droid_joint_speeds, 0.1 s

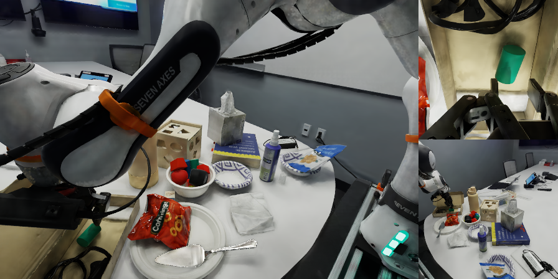R joints 41 48 9 -84 -27 128 110, 505 497 55, 16 -17 -97, 72 69 0, 40. Camera 75 565 446, 63 -65 -43, -70 -71 6

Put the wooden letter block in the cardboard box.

[0.00, -0.08, 0.01, -0.07, 0.01, -0.02, 0.00, 0.55]
